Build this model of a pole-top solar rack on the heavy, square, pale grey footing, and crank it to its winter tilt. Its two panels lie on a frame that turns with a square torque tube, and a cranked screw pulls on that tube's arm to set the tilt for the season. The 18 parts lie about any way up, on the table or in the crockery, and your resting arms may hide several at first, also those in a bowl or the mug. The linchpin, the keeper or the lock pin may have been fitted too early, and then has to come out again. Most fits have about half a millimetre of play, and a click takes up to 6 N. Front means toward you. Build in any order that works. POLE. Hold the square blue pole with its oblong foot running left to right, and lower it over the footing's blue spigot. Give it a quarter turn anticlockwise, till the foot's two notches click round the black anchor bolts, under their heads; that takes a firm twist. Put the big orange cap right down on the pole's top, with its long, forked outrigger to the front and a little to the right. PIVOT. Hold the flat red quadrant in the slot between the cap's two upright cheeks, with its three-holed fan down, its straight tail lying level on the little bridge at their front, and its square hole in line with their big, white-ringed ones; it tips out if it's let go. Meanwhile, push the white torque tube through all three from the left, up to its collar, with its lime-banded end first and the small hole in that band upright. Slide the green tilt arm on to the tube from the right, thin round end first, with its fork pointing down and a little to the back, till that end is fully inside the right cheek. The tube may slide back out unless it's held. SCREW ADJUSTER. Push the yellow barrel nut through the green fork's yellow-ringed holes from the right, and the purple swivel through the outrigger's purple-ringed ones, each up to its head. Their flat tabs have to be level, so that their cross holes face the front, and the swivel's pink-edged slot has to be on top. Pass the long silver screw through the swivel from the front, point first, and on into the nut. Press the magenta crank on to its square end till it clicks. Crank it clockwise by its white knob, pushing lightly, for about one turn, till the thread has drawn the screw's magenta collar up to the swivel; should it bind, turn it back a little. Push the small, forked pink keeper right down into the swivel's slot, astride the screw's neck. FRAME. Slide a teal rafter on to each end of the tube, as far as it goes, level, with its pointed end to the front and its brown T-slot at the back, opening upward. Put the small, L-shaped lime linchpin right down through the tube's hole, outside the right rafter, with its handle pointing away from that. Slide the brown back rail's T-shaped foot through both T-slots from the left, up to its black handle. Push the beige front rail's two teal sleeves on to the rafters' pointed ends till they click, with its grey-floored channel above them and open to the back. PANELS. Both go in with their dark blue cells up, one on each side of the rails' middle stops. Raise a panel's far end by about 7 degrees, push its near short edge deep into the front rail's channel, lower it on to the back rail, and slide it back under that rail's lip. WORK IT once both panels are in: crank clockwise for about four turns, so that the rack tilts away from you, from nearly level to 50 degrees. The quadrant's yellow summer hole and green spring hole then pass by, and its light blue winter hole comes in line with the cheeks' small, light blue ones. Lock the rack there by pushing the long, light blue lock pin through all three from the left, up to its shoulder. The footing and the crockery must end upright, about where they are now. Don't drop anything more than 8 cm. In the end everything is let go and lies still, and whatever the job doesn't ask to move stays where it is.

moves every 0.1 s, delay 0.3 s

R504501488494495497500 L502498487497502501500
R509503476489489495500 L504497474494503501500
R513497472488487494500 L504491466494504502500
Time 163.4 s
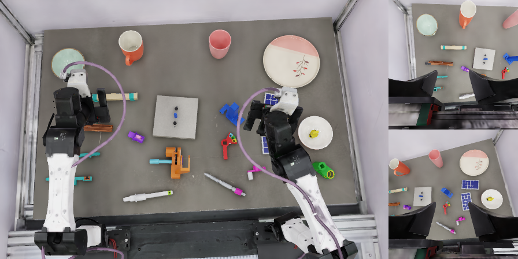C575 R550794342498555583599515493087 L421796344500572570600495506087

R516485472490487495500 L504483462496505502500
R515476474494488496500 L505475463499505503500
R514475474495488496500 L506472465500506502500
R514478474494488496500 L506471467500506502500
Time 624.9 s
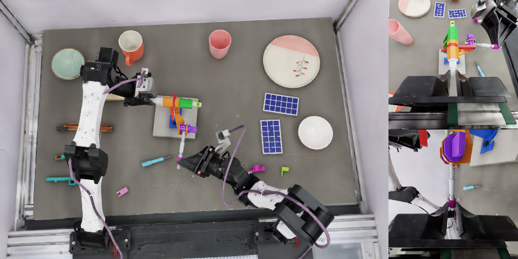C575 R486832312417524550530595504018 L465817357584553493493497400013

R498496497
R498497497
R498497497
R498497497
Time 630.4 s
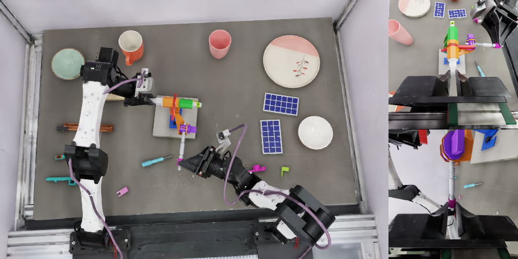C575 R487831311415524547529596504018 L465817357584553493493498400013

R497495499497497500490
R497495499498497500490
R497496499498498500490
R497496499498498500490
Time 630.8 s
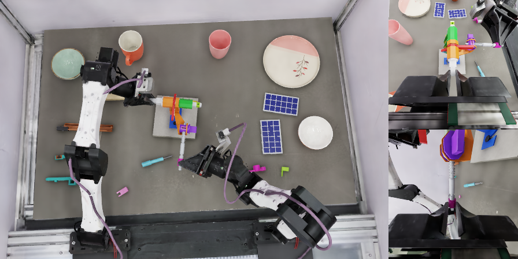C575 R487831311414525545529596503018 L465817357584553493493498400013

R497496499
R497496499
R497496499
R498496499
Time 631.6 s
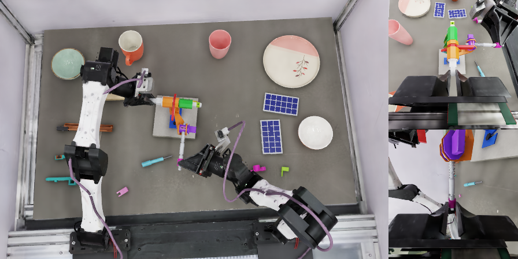C575 R487831311414527543531595502018 L465817357584553493493498400013

R499498500
R499497501
R499498501
R500498501
R499498501
R500498501
R500498501
R499498501
R499498499497500500490
R500498498494500500490
R500495500493500500490
R500492501494500500490
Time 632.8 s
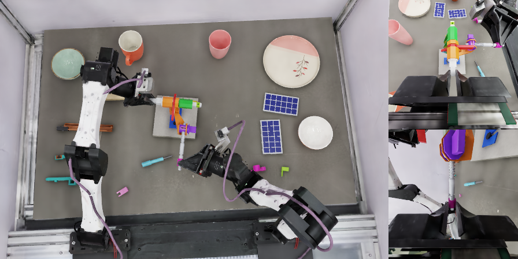C575 R487830311414527543530595501018 L465817357584553493493498400013

R498493500499500501490
R497494499505499501490
R497497500508499501490
R498498502510500501490
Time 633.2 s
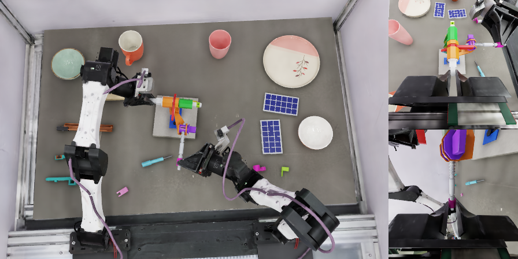C575 R486829311414529541530595496019 L465817357584553493493498400013

R498500502512500501490
R499501501513500501490
R500504500512501500490
R501505499511501499490
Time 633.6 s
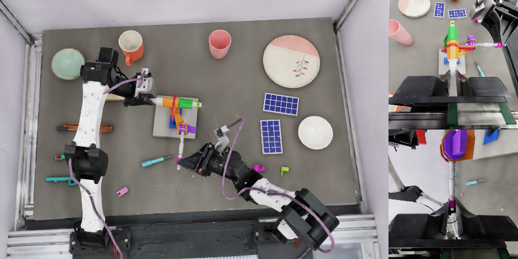C575 R486829311414528542530595497019 L465817357584553493493498400013

R501505499510501499490
R503504499505501499490
R504504499500501498490
R503499500499501499490
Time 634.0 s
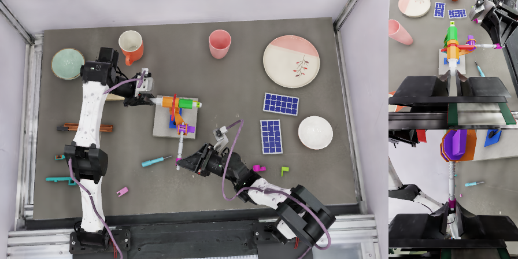C575 R485831311413526542530595502019 L465817357584553493493498400013

R503495501
R503495501
R502496501
R501496502
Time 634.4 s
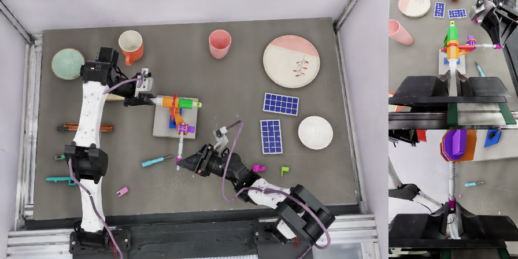C575 R486831311413526542530595502019 L465817357584553493493498400013

R501497502
R501496503
R501497502
R501497503
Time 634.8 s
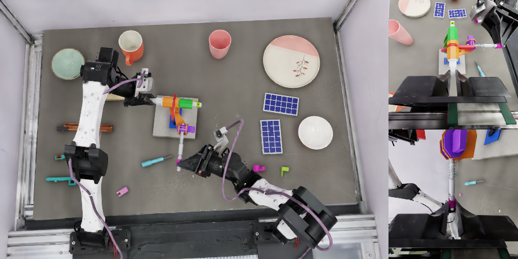C575 R486830310413527541531595502019 L465817357584553493493498400013

R501497503
R501497503
R500497503
R500497502
R500497502
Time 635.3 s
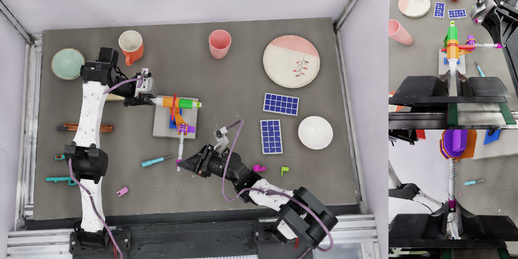C575 R486830310413528541531595501018 L465817357584553493493498400013

R500497502
R500497504
R500497506
R500497507
R500497509
R500497510
R499497510
R498498510
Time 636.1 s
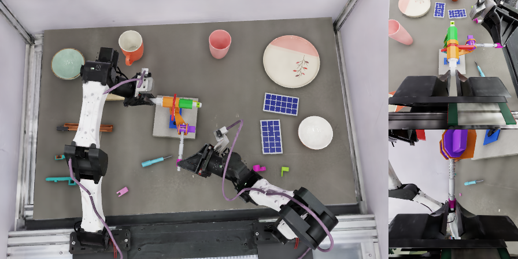C575 R486830311414528542531595501019 L465817357584553493493498400013

R498498511
R498498509
R498498506
R498498503
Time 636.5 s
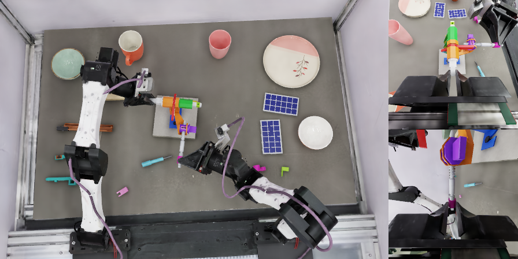C575 R487830313414528543531595500019 L465817357584553493493498400013

R498498502
R498499502
R498499502
R498499502
R499498501
R499498499
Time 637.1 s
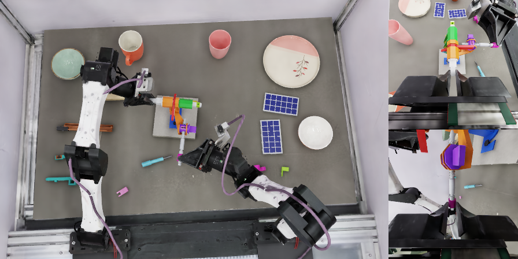C575 R486830315414528543531595500019 L465817357584553493493498400013

R499498499
R499498499
R499498499
R499498499
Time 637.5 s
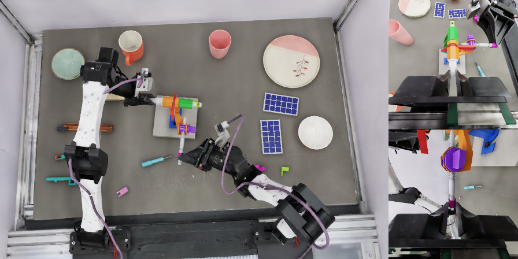C575 R486830315414528543531595501019 L465817357584553493493498400013

R499498499
R499498501
R500498503
R500498506
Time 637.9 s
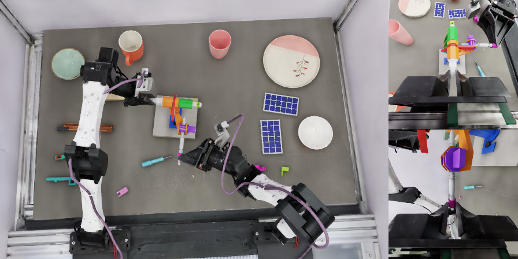C575 R486830315414528542531595501019 L465817357584553493493498400013

R500498508
R501498510
R501498510
R501498510
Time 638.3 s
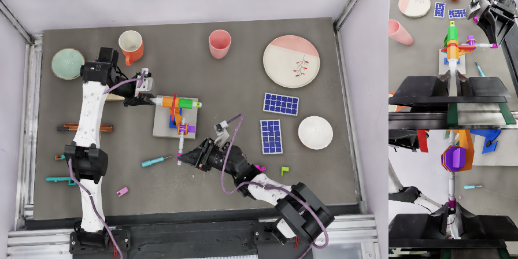C575 R486830315413527541531595501019 L465817357584553493493498400013

R501498509
R502498510
R502498510
R501498508
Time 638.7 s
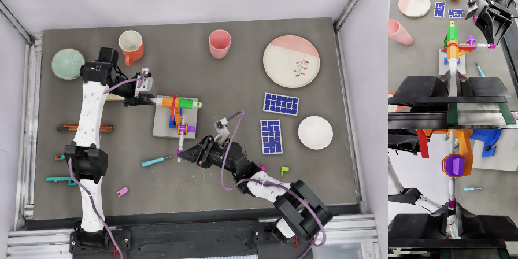C575 R486830318413527542530595501019 L465817357584553493493498400013

R501499505
R501499502
R501499502
R501499502
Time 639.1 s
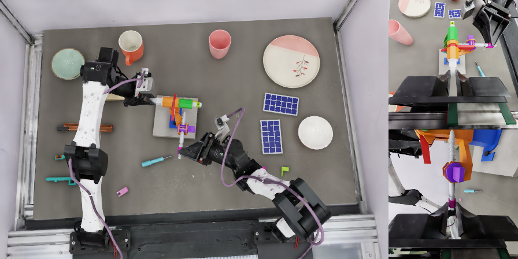C575 R486830320413527542530595502019 L465817357584553493493498400013

R501499502
R501499502
R501499502
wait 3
R500500502
R500500504
